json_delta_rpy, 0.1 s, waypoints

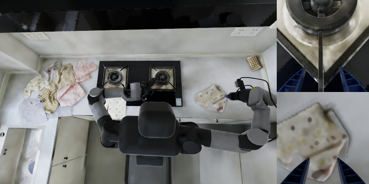R 287 -586 132, 28 10 -96, 8 -99 -8, 44. L 377 -14 45, 39 -40 -83, -71 -70 0, 55. Camera 0 4 1196, 28 7 -96, 3 -100 -7

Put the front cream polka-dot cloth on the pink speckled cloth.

{"right": {"position": {"x": -0.2, "y": -0.3, "z": 0.0}, "rotation": {"roll": 0.0, "pitch": -0.2, "yaw": 0.0}, "grip": 0.44}, "left": {"position": {"x": -13.9, "y": 19.0, "z": 40.3}, "rotation": {"roll": 0.0, "pitch": 0.2, "yaw": 0.1}}}
